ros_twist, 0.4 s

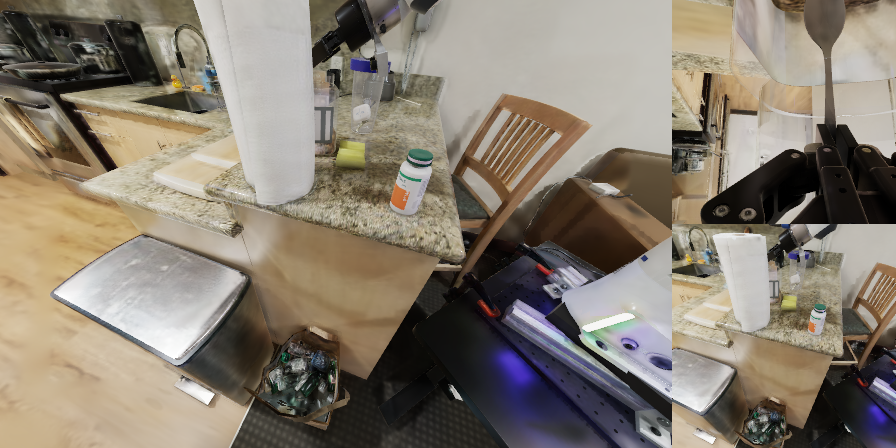R 657 366 174, 44 69 -57, -84 54 0, 10. Camera 99 574 239, 64 -38 -67, -47 -88 6

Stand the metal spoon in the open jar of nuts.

twist: {linear: {x: -0.001, y: 0.001, z: 0.000}, angular: {x: 0.00, y: 0.00, z: 0.00}}
gripper: {position: 0.000}
